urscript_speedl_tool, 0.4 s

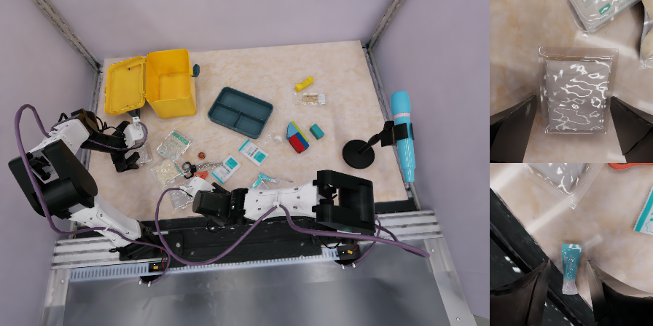R -96 822 135, -44 86 26, 50 0 87, 49. L -414 822 328, 46 87 20, 40 0 -92, 92. Camera 840, -1 94 34, 100 2 0

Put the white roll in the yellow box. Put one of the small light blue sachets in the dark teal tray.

speedl(in_tool([0.000, -0.001, -0.001, 0.00, 0.00, 0.00]), a=5) # right
rq_move(255) # right
speedl(in_tool([-0.001, -0.001, 0.000, -0.01, 0.00, 0.01]), a=5) # left
rq_move(145) # left
